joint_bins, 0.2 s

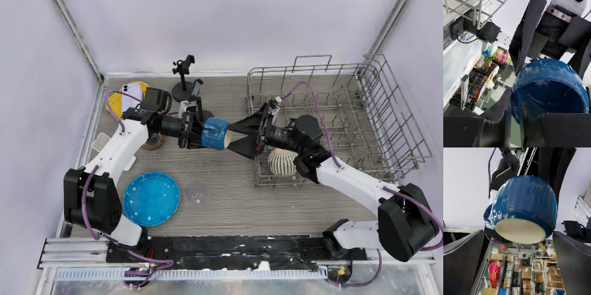R joints 32 75 42 37 -41 94, 236 8 313, 29 96 7, 0 7 -100, 86. L joints -14 88 71 -42 72 -53, 243 67 271, -9 -96 -27, 34 -28 90, 7. Camera -173 32 968, 50 1 -87, -1 -100 -1

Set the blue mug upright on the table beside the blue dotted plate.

112 110 117 116 119 125 255 135 122 124 117 115 124 0
